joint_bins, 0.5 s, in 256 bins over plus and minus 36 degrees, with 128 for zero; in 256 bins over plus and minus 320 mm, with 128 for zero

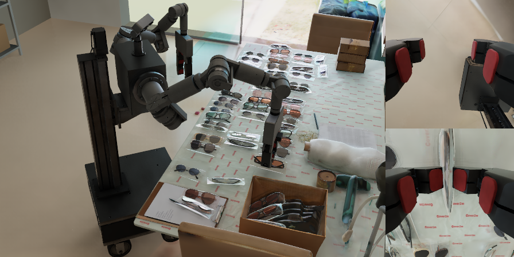R joints 37 65 82 53 -8 71 21, 538 -536 39, 0 0 -100, -69 -72 0, 3. L joints -149 -62 126 -111 -73 133 -66, 460 435 44, 0 0 -100, 2 -100 0, 106. Torso joints 395. Base. Head -40 40. Camera -349 -1894 1324, 29 77 -56, 94 -35 0

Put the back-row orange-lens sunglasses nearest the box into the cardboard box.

181 141 122 160 111 123 135 0 128 128 128 128 128 128 128 255 128 128 128 128 128 128
